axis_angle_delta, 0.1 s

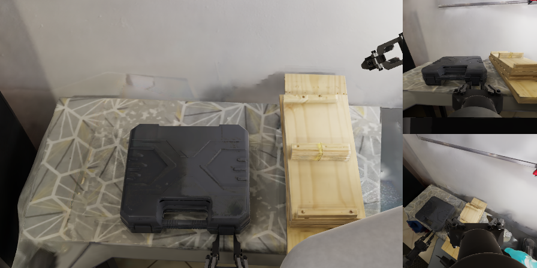R 412 -206 359, 53 10 -84, 15 -99 -2, 89. L 342 86 30, 90 -33 -30, -34 -94 0, 29. Camera -49 230 994, 54 -15 -83, -31 -95 -4

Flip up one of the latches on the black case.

left position: -0.4 0.1 0.4; rotation: 0.33 0.94 0.00 10.5; gripper: 1.8
